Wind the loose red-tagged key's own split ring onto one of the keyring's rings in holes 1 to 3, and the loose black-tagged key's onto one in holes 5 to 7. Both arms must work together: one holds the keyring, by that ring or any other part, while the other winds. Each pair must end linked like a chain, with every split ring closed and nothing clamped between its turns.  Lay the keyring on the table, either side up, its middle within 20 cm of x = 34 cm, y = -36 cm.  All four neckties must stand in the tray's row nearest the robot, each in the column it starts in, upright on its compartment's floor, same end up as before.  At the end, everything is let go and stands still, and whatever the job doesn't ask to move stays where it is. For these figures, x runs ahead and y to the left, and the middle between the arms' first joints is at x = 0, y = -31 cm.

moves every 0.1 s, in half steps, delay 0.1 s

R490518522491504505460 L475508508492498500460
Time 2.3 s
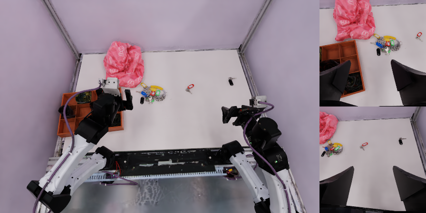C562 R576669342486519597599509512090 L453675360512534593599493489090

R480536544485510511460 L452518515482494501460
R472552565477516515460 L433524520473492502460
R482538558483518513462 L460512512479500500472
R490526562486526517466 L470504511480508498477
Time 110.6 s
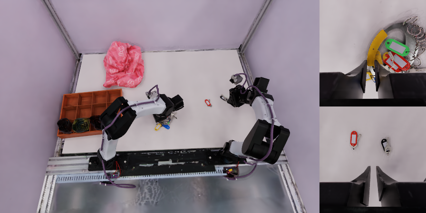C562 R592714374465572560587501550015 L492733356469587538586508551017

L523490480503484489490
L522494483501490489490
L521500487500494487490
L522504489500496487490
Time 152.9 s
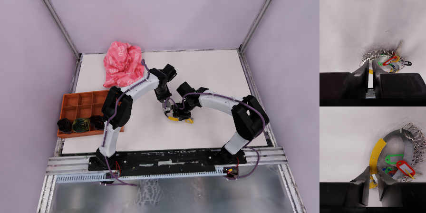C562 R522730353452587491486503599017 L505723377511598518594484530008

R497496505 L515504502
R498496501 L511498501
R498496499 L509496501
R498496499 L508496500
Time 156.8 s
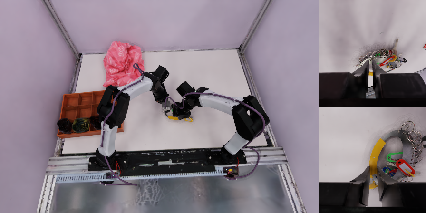C562 R522729353452587492487502599017 L507727378533593515589464527008

L499506496
L499506496
L499506496
L499506496
L499506496
L498506499
L498504499
L498504499
L499504498
L496500499
L492496500
L487488500
L485482500
R501496498496502499490 L479472500
R501492498492504500490 L477462501
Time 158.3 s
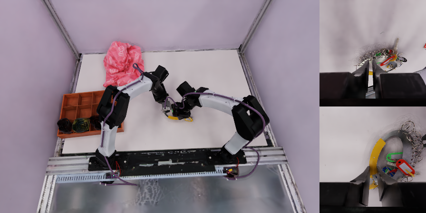C562 R522729353452587492486502599017 L505727378532594514590465527008

R501484496483506499490 L462454499
R500476494477508499490 L447448497
R500468494468512499490 L432448496
R500470492460514500490 L422458490
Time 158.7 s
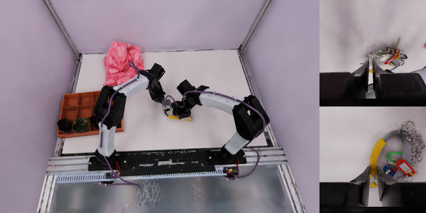C562 R521725354450586489487505599017 L499722379532593515589464528008

R504474484449516499490 L420468485
R504474480444518496490 L423474482
R505482475453514496490 L447480483496506501500
R505476475449516497490 L473484485498506499500
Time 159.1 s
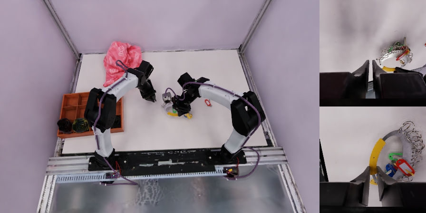C562 R521721356447583479493520598017 L486719379532593516589465529008

R504472474445516498490 L492488488498506499500
R504466480437520500490 L502490487498506499500
R503464482434522503490 L500490487
R505472475444516500490 L501490489
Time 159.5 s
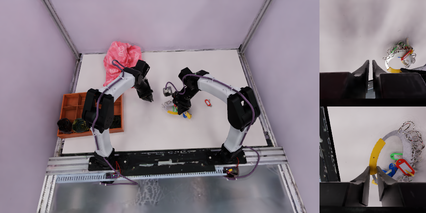C562 R520717357444577469499537593017 L485718378532594515589465528008

R504472472444516502490 L501490491
R502472472446514502490 L503490495
R501472477447514504490 L503492497
R502478480454512501490 L502496499
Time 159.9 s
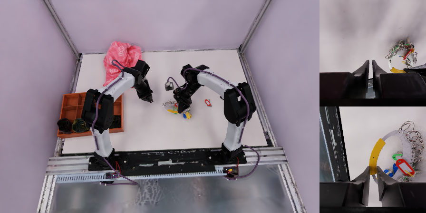C562 R521714357440569461503551586017 L485718377532594514589465528008

R504478478455512503490
R502474479455512503490
R501470483451512504490
R502474485456512505490
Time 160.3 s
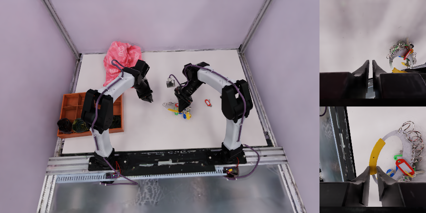C562 R521712358436563456505561579017 L485717377533594514589465528008

R500480481463508503490
R501482477469506501490
R499484477475504499490
R498486480477504501490
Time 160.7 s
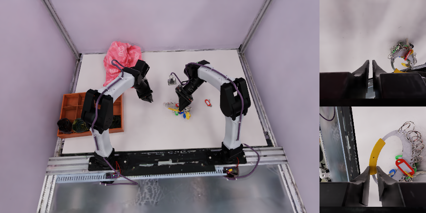C562 R521711358435559453506566575017 L485717377533594514589465528008

R499488482477504501490
R499490484479502500490
R502492485483502499490
R505492488489502497490
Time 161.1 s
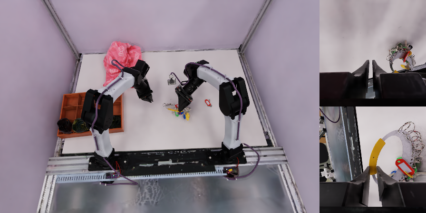C562 R521710357434555450506571570017 L485717377533594514589465528008

R505494490493500498490
R505496494
hold
hold
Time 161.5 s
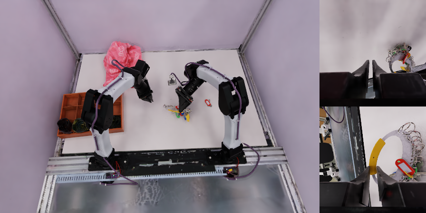C562 R521709355434554448507574567017 L485717377533594514589465528008

hold
hold
hold
hold
hold
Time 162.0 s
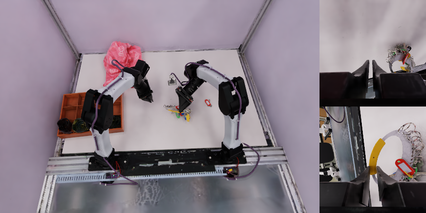C562 R521709355434554448507574567017 L485717377533594514589465528008

hold
hold
hold
hold
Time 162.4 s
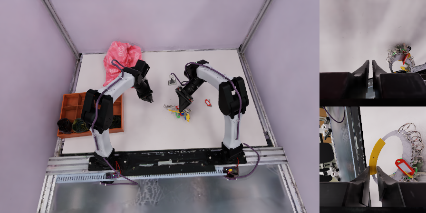C562 R521709355434554448507574567017 L485717377533593514589465528008

hold
hold
hold
hold
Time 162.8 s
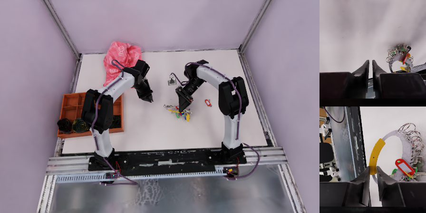C562 R521709355434554448507574567017 L485717377533593514589465528008

hold
hold
hold
hold
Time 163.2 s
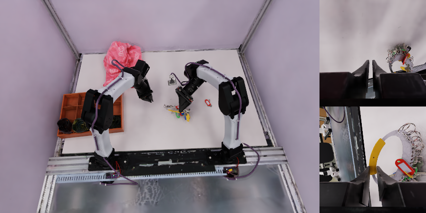C562 R521709355434554448507574567017 L485717377533593514589465528008

hold
hold
hold
hold
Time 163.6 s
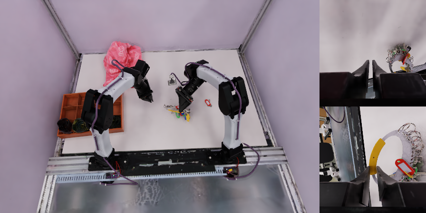C562 R521709355434554448507574567017 L485717377533593514589465528008

hold
R499498502498504501490
R497496503494508502490
R495492504489514504490
R492486502483518505490
R489480499475524508490
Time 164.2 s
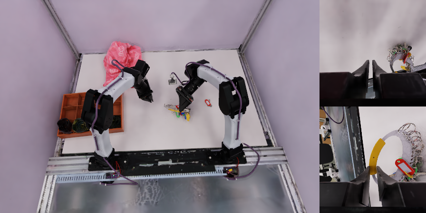C562 R521709357432554450508574567017 L485717377533593514589465528008

R487476498468528512490
R486474494463532516490
R486472494460536519490
R484468495458538521490
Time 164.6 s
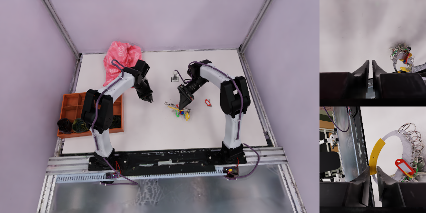C562 R521708358424545453513581557017 L485717377533593514589465528008

R482462497459540523490
R483456499462538526490
R485452498466536527490
R485450500473534527490
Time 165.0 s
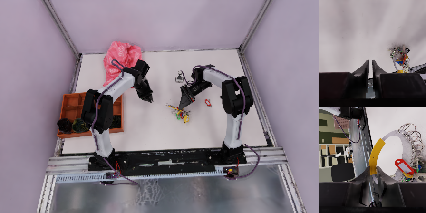C562 R521707358414532460516590540017 L485717377533593514589465528008

R486450502475530528490
R488454502484522524490
R489458504489514520490
R490466501493508517490
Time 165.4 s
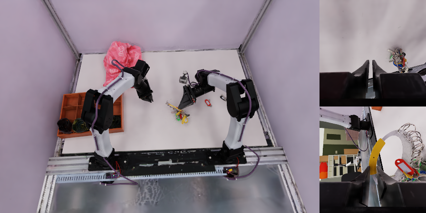C562 R520705359408524469514594531017 L485717377533593514589465528008

R493470496494504514490
R494472494493502512490
R495472491493502512490
R497474490495502510490
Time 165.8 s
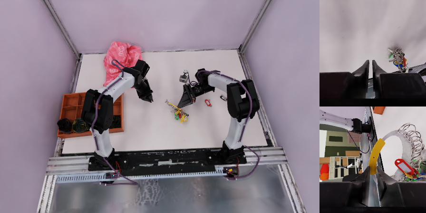C562 R519704359407522470512595530017 L485717377533593514589465528008

R498480492496502507490
R499486496
R498494501
hold
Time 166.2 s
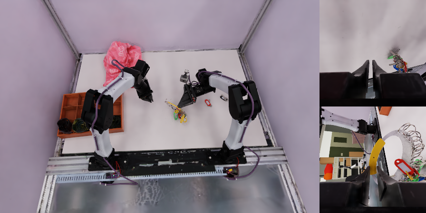C562 R519700358406517470509596527017 L485717377533593514589465528008

R500506500
R500506500
R500506500
R500506500
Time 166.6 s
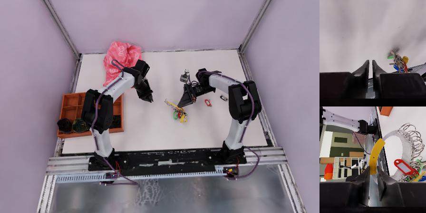C562 R519700358406517470509596528017 L485717377533593514589465528008

R500506500
R500506500
R500506500
R500504500
